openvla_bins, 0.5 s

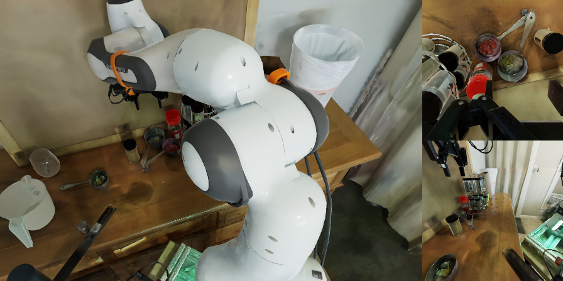R -196 -111 923, 0 60 80, -99 8 -6, 66. Camera 898, 2 -63 -78

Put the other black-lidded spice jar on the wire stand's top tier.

90 156 139 127 121 118 191
